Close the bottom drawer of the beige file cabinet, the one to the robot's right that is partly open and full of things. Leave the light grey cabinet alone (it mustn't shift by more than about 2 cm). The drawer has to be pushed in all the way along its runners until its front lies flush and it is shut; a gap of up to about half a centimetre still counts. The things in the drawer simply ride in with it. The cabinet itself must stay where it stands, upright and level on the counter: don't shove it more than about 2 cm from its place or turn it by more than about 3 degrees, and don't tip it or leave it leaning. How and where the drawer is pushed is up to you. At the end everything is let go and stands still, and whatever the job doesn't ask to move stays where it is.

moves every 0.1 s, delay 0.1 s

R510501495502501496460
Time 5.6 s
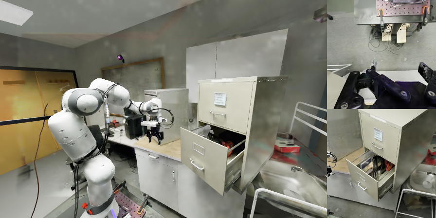C513 R477614437491596474417507555088e410514366

R520502490505502492460
R538504479508504486460
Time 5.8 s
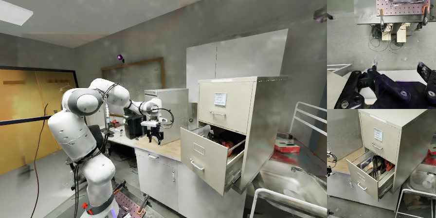C513 R478614438492597475417507556079e410514366

R550504468511506481460
R559504460514507477460
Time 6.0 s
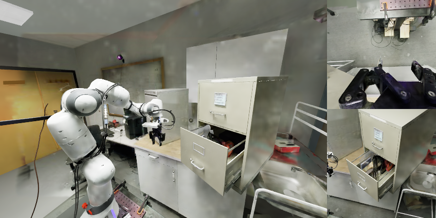C513 R482615437496597478418509556065e410514366

R563504456516507475460
R564504456516507474460
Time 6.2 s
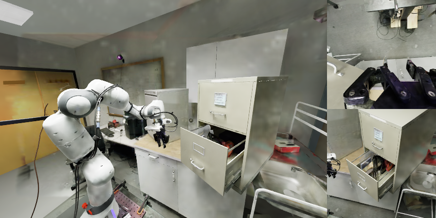C513 R495617431508599486422516561041e407514361

R563504457516508474464
R564505460516508474473
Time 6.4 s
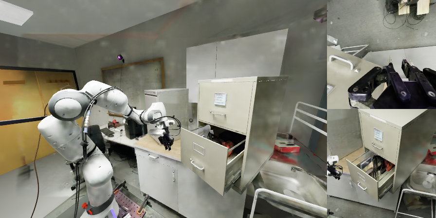C513 R506618425521597493427520565022e405514358

R565505463516507474483
R565505467515507476492
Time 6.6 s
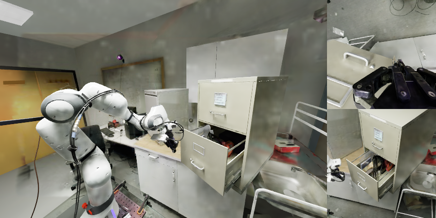C513 R517618419534594500432524570004e404515357

R565505471514506478500
R560506478511505482500
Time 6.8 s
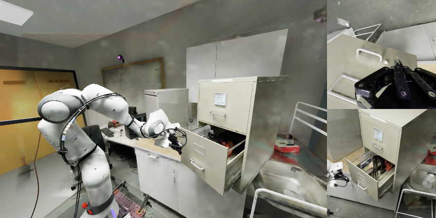C513 R526618414547588507438527574000e405514358

R556507484509504486500
R545506491506503491500
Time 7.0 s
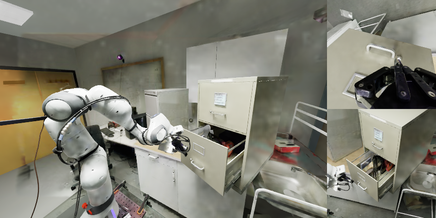C513 R535619410555583511443528577000e409514361

R538503496503502494500
R528501500501502497500
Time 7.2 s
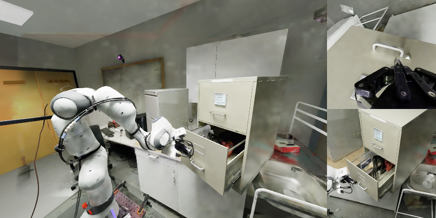C513 R539620408558580512445528578000e412514363

R521499502
R514498503
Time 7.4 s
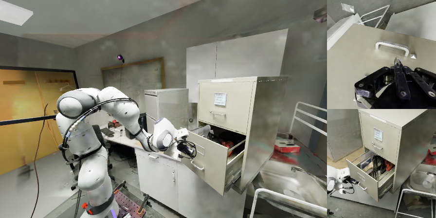C513 R544621407560579512446528579000e417514366

R510497502
R507497502
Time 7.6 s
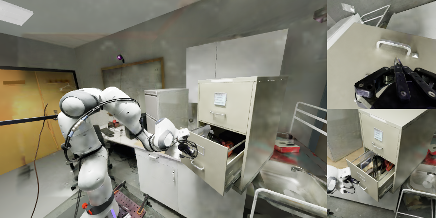C513 R545621408560579512446528579000e418514366

R506497501
R505497501
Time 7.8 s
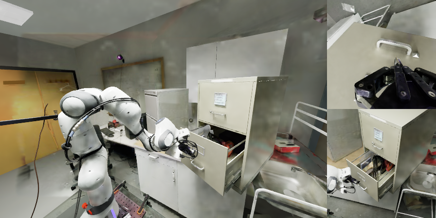C513 R545621408560579512446528579000e418514366

R505497501
R505498501
R504499501
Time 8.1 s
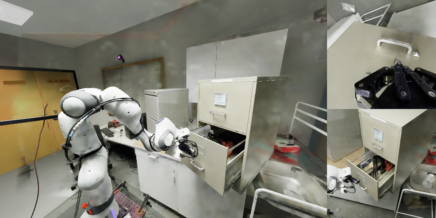C513 R546620408560579512447528580000e418514366

R502500500
hold
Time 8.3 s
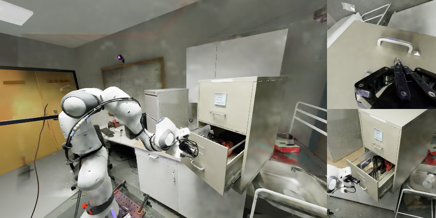C513 R546620408560579512447528580000e419514367

hold
hold
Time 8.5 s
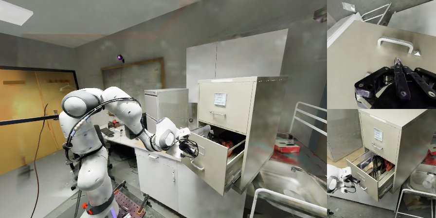C513 R547620408560579512447529580000e419514367

hold
R502500502
R504499503501499500500
R506500504
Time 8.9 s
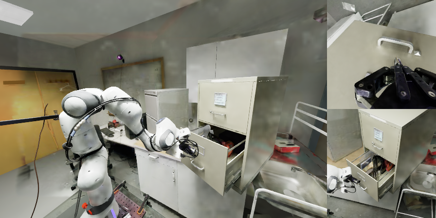C513 R547620408561579512447529580000e419514367

R508500505
R508501506
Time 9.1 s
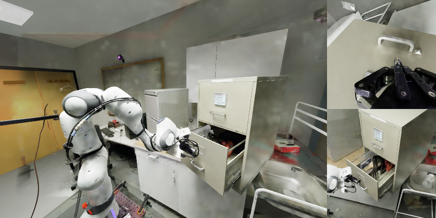C513 R548620409561578513447528580000e420514367

R509501507501499501500
R509501507
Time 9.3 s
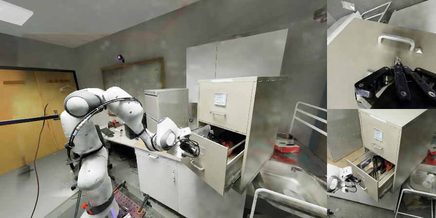C513 R548620409561578513447528580000e420514368

R510500508
R512499510
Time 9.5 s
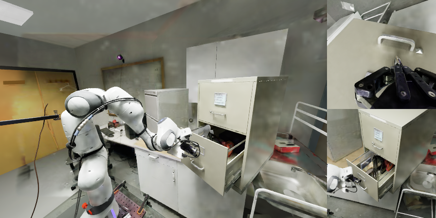C513 R549620409560579513447527580000e421515368

R514499511
R518499514
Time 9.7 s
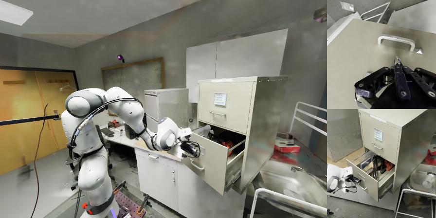C513 R549620409560579513447527580000e421515368

R522498517501499501500
R530498522
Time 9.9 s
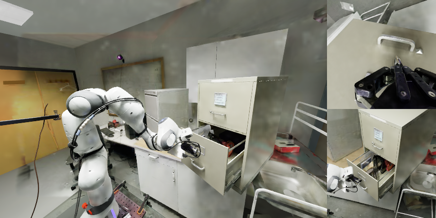C513 R550621410560579513447527581000e422515368

R537498527501498501500
R546498534501498500500
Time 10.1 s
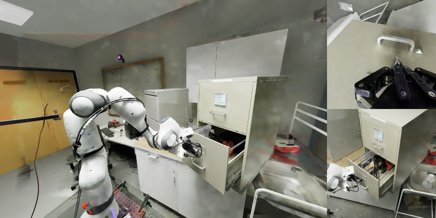C513 R552621411559579514447525581000e424515369

R554498539502498500500
R561498543
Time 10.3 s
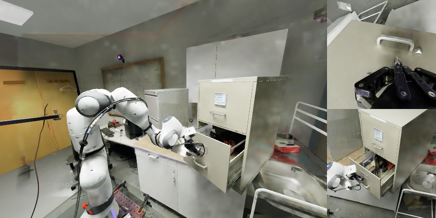C513 R556621414558580515447524581000e427516372

R565497546502498500500
R567497548
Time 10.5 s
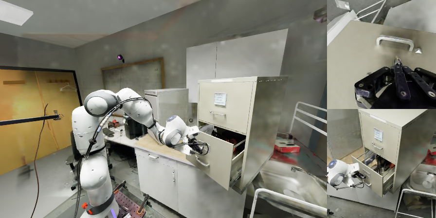C513 R560621417558580515447523581000e430517374

R568497548502498500500
R567497548
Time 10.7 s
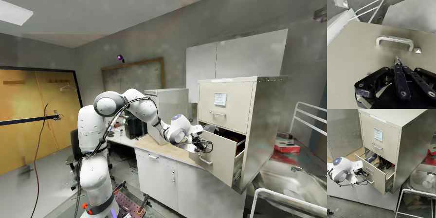C513 R567621421557581516446522582000e436519378

R565497547
R559497544502498499500
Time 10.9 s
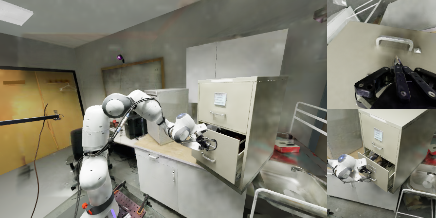C513 R576621427557581516446521582000e443523383

R554498540
R545498534
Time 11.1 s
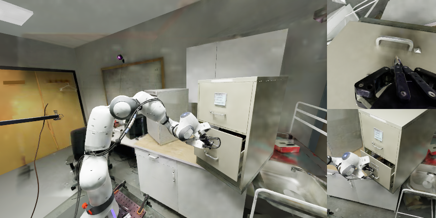C513 R583621432557581517446521582000e448526386

R537498529
R528498524
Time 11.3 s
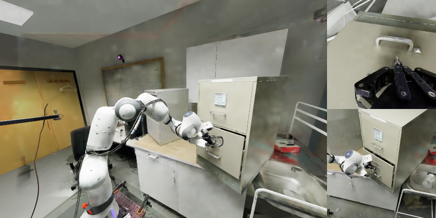C513 R588621435557580517446521582000e452529388

R521498519502498500500
R517498516
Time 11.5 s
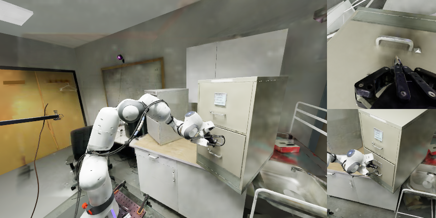C513 R591621437557580517446521582000e454530389

R514497515
R513497514
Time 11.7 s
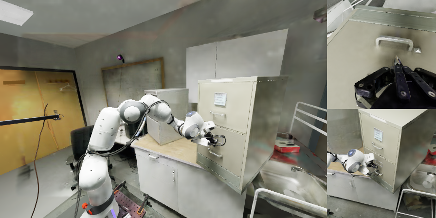C513 R593621438557580518446520582000e455531389

R513497514
R514497515
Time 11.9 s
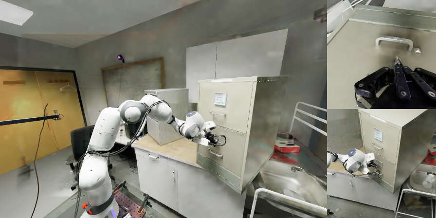C513 R593621438557580518446520582000e456532389

R515497516
R517497517
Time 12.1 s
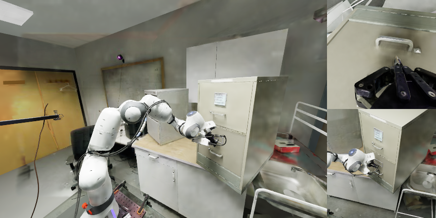C513 R593621438556581517446520582000e456532389

R519497518
R522496520502498499500
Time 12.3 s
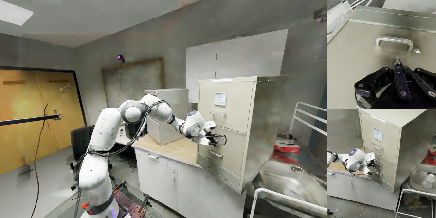C513 R593621438556581517446519582000e456532390

R524496522502498498500
R524495522502498497500
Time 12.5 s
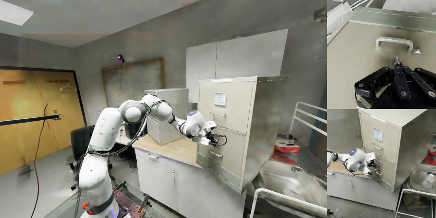C513 R593621438554582517446519582000e456532390

R524495523503498496500
R524495523503498496500
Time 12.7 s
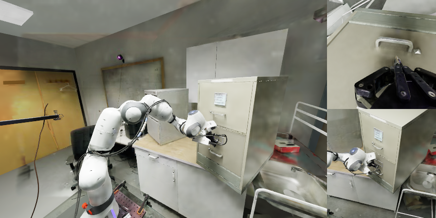C513 R593621438554583516446519582000e456532390

R524495523503498496500
R524495523503497496500
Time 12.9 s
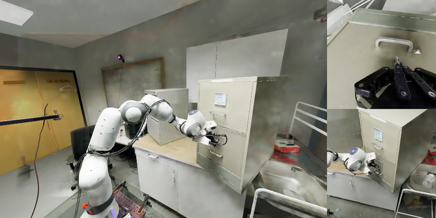C513 R593622438553583516446519582000e456532390

R524495523503497495500
R524495523503497495500
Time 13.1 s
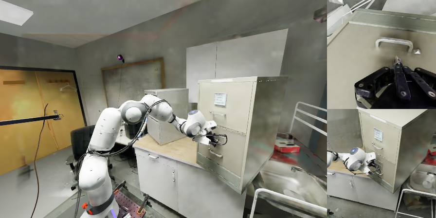C513 R593622438553583516446519582000e456532390

R524495523503498495500
R513495515503498495500
R502495508503498495500
R485489496503498495540
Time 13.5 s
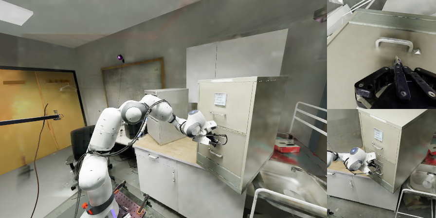C513 R593622438553583516446519582000e456532390

R467484484503498495540
R455475477502498497540
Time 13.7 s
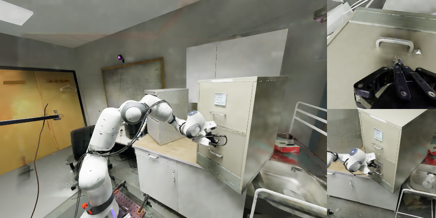C513 R593621438556581517446519582008e456532389

R444468470501498500540
R448468473500498501540
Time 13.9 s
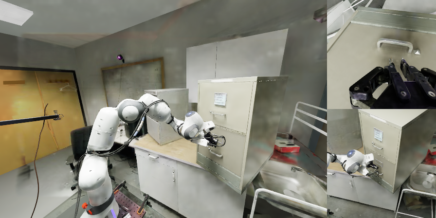C513 R590619435557580518447519583026e452529387

R455472477500498501540
R466484484500497502540
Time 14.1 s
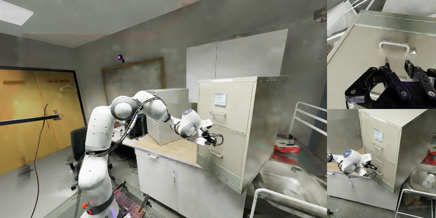C513 R585614432558579519447519583044e447525384

R475494489499497502539
R481499492499498502530
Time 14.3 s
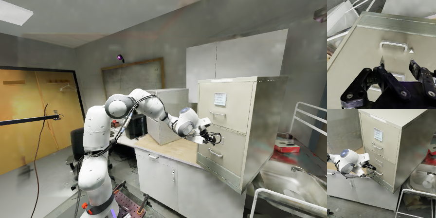C513 R582611430558579519447519582062e443523382

R485501495499498502521
R487500497499498502512
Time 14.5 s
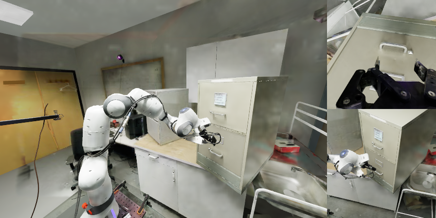C513 R581611430558579519447519582079e442522382

R488498497
R489497497
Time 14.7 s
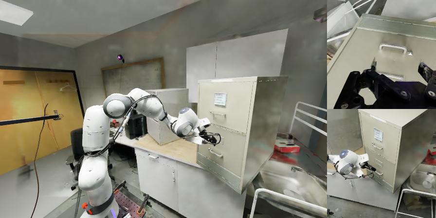C513 R580612429557580519446519582087e442522382

R491497498
R493499499
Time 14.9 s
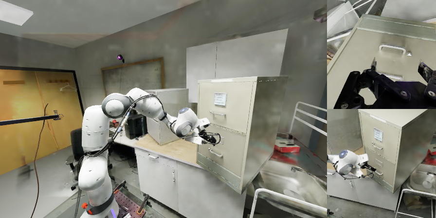C513 R579611429557580519445519581087e441521381

R496500500
hold
